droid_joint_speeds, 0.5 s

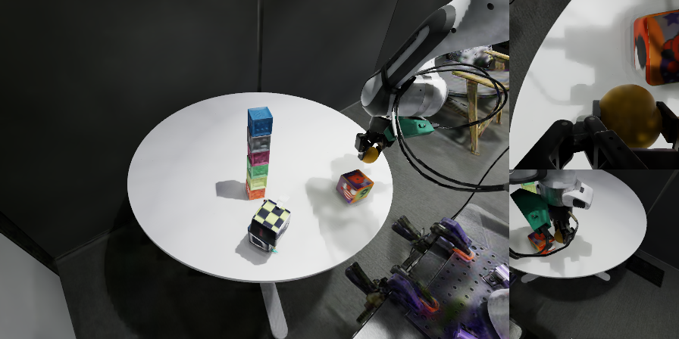R joints -8 31 -14 -128 21 157 -16, 487 -216 114, 1 1 -100, 41 91 2, 56. Camera 228 486 687, 55 -45 -71, -62 -78 1

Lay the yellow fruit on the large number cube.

[0.14, -0.06, 0.02, -0.15, 0.02, 0.09, 0.13, 0.83]
